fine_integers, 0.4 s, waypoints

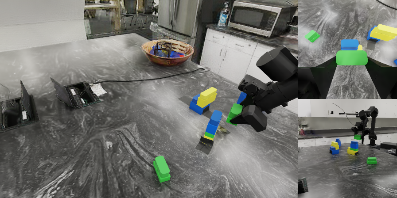R 378 66 143, 56 1 -83, 3 -100 1, 58. Camera 386 575 494, 43 -69 -58, -84 -55 4
37817,6561,14350,-30041,-414,-9151,5816

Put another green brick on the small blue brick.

39812,6588,14283,-29977,-451,-9183,1676
